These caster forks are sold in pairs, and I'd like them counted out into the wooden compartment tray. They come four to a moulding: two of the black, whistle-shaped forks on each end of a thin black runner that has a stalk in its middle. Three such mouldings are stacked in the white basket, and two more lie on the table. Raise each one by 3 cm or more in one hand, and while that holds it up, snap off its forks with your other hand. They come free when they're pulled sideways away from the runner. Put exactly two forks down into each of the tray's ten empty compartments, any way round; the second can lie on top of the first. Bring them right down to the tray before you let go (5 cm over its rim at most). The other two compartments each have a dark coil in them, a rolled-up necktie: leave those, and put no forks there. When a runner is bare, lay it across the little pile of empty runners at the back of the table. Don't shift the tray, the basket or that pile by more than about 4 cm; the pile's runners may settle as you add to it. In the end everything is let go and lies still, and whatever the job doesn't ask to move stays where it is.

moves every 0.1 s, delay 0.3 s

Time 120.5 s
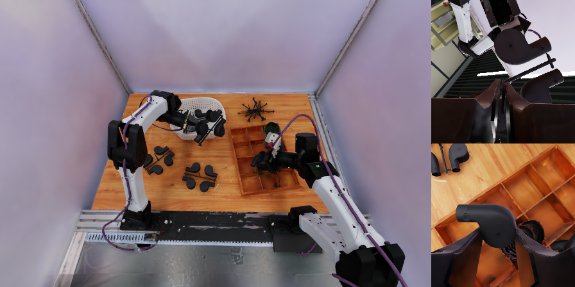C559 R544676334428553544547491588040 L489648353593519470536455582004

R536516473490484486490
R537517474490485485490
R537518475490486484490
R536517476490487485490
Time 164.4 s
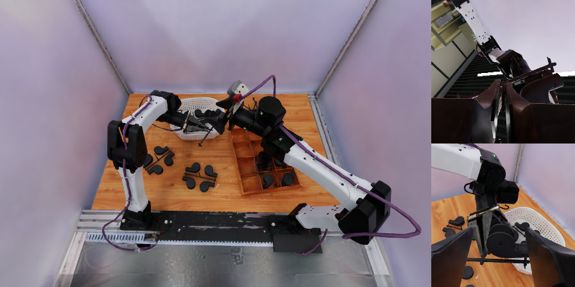C559 R493622355415497552552489585067 L489648352593519470536455582004

R499523505498503496500
R499522505499503497500
R501519504499503497500
R502517504499503497500
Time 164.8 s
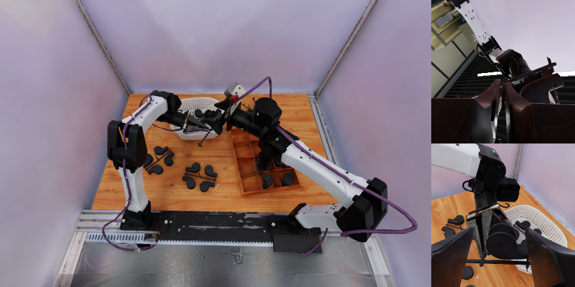C559 R492624356415499552552489585067 L489648352593519470536455582004

R503514503499503497500
R503513503500503497500
R502513502500503497500
R502514502500502497500
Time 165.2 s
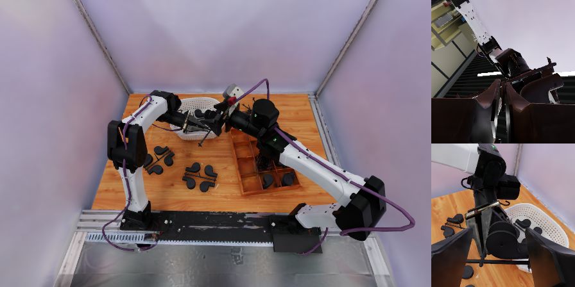C559 R491626356415500553553489584067 L489648352593519470536455582004

R502512502499502497500
R502508502
R502502502
R501502501
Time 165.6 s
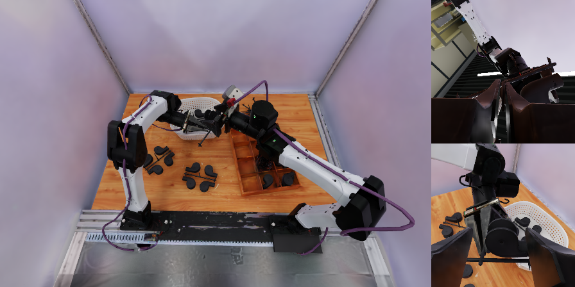C559 R491628357416501554554489584067 L489648352593519470536455582004

R501502500
R500502500
R500502500
R500502500
